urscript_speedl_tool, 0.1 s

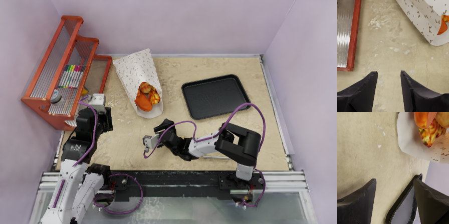R -11 927 414, -46 51 73, -10 -84 53, 54. L -261 775 382, 1 53 85, 100 0 -1, 38. Camera 977, 0 88 47, 100 0 0

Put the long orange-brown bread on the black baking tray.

speedl(in_tool([0.028, 0.007, 0.049, -0.15, 0.01, -0.09]), a=5) # right
rq_move(109) # right
speedl(in_tool([0.007, 0.012, 0.002, -0.07, 0.02, 0.03]), a=5) # left
rq_move(151) # left
